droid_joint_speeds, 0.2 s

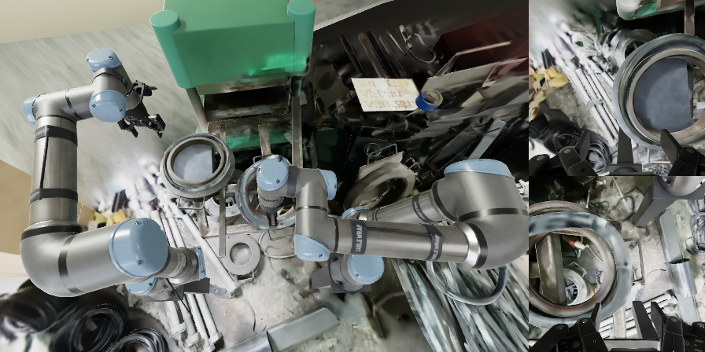R joints -8 -69 -114 -87 90 170, 179 -68 285, 0 0 -100, -100 -3 0, 64. L joints -77 -87 -86 -99 93 16, 474 374 380, -4 5 -100, -5 -100 -5, 87. Camera -85 -47 1090, 46 0 -89, -4 -100 -2

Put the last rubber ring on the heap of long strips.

[-0.01, -0.01, 0.01, 0.00, 0.00, -0.03, 0.27, 0.00, 0.00, 0.00, 0.00, 0.00, 0.00, 0.00]
